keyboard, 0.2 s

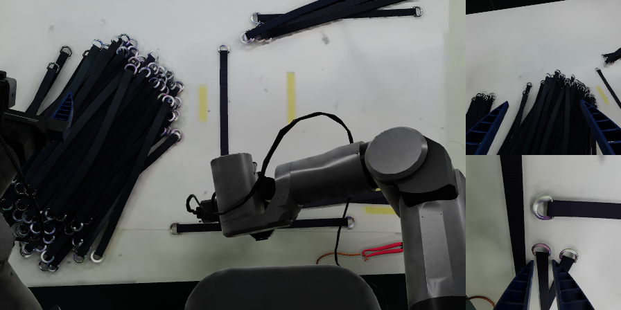R 68 1159 107, 18 98 3, -11 -1 99, 25. L -324 922 275, 19 59 79, 98 -2 -21, 102. Camera 1172, 0 98 18, 100 0 0

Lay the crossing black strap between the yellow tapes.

R> w1 x25
